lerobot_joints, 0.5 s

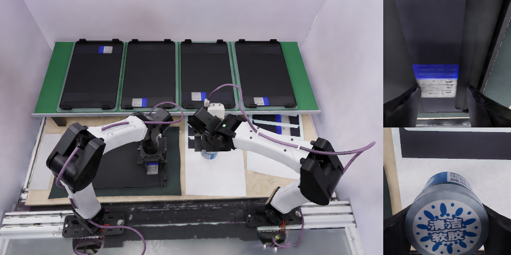R joints 49 84 63 -48 22 47, 230 -97 107, 49 -1 -87, -2 -100 -1, 67. L joints -40 101 62 -49 0 -40, 196 109 22, 0 -2 -100, -1 -100 2, 52. Camera -180 19 963, 49 -6 -87, -6 -100 3
{"right_j1.pos": 49.5, "right_j2.pos": 84.5, "right_j3.pos": 62.7, "right_j4.pos": -47.5, "right_j5.pos": 22.3, "right_j6.pos": 47.0, "right_grip.pos": 75, "left_j1.pos": -40.1, "left_j2.pos": 100.8, "left_j3.pos": 61.7, "left_j4.pos": -49.5, "left_j5.pos": 0.1, "left_j6.pos": -39.6, "left_grip.pos": 58}

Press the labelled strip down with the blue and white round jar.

{"right_j1.pos": 49.5, "right_j2.pos": 84.6, "right_j3.pos": 62.7, "right_j4.pos": -47.5, "right_j5.pos": 22.3, "right_j6.pos": 47.0, "right_grip.pos": 63, "left_j1.pos": -40.4, "left_j2.pos": 100.8, "left_j3.pos": 61.2, "left_j4.pos": -49.5, "left_j5.pos": -0.3, "left_j6.pos": -39.2, "left_grip.pos": 56}
